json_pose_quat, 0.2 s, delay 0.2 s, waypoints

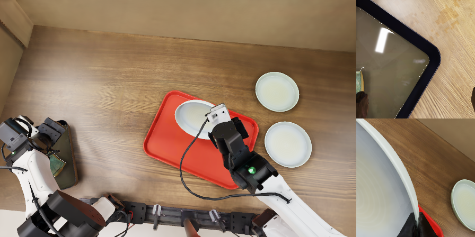R 320 -82 218, 82 5 -57, 35 -83 43, 3. L 232 504 131, 45 28 -85, 81 -53 26, 87. Camera 74 51 924, 31 2 -95, 9 -100 1
{"right": {"position": [0.320, -0.082, 0.218], "rotation": [0.115, 0.844, 0.268, 0.450], "gripper": 0.003}, "left": {"position": [0.232, 0.504, 0.131], "rotation": [0.009, -0.829, -0.486, -0.277], "gripper": 0.087}}

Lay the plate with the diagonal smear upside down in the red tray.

{"right": {"position": [0.327, -0.088, 0.228], "rotation": [0.185, 0.808, 0.262, 0.494], "gripper": 0.000}, "left": {"position": [0.272, 0.481, 0.152], "rotation": [-0.064, -0.816, -0.497, -0.288], "gripper": 0.081}}
